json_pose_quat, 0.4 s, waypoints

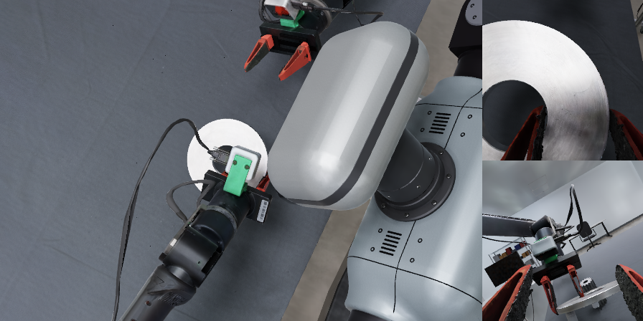R 279 -162 190, 18 93 31, 87 -1 -49, 58. L 239 -16 113, -4 -75 -65, -99 -3 10, 45. Camera 143 229 1242, 10 -22 -97, -91 -43 0
{"right": {"position": [0.279, -0.162, 0.190], "rotation": [0.663, -0.539, -0.237, -0.463], "gripper": 0.058}, "left": {"position": [0.239, -0.016, 0.113], "rotation": [0.319, 0.666, -0.619, 0.266], "gripper": 0.045}}

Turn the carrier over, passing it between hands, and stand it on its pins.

{"right": {"position": [0.280, -0.164, 0.188], "rotation": [0.660, -0.542, -0.237, -0.463]}, "left": {"position": [0.240, -0.033, 0.051], "rotation": [0.166, 0.681, -0.694, 0.164], "gripper": 0.000}}
